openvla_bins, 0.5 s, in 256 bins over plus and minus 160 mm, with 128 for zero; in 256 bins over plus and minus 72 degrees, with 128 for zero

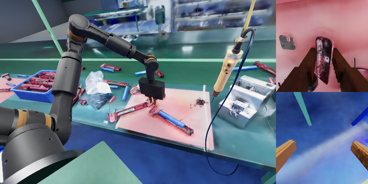R 760 549 402, 60 25 76, 66 38 -65, 72. L 89 60 781, 14 78 62, 81 27 -52, 18. Base. Head 46 42. Camera 554, -15 -78 -61

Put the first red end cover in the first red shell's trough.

128 128 128 128 128 128 255 134 126 128 128 127 127 117 128 128 128 128 128
